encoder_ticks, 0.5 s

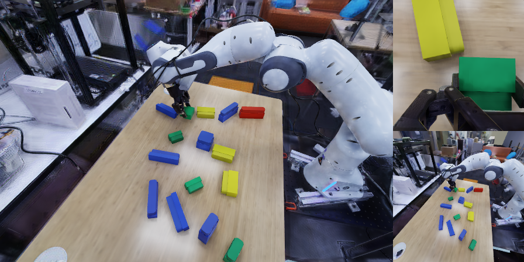R joints -16 57 -4 -58 -1 91 -12, 619 -226 50, -43 6 -90, 13 99 0, 63. Camera 478 506 686, 8 -69 -72, -99 -16 5
1869,2701,2001,1390,2035,3082,1915,63

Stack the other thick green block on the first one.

1978,2449,1975,1062,1969,3216,2040,24
